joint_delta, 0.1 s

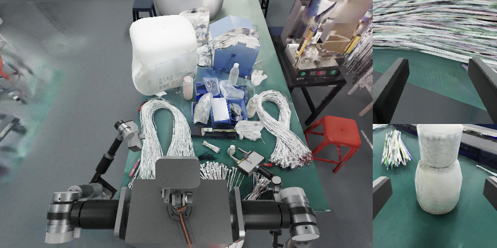R joints 82 -78 -74 -88 84 56 -84, 457 -329 48, 72 60 -34, 64 -77 0, 65. L joints -110 -86 127 -122 -16 119 32, 471 254 161, 22 -14 -97, -96 -23 -18, 44. Camera -147 -21 1301, 55 0 -84, 1 -100 0

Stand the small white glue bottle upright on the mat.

R509497494508491495499499 L500500500500500500500501
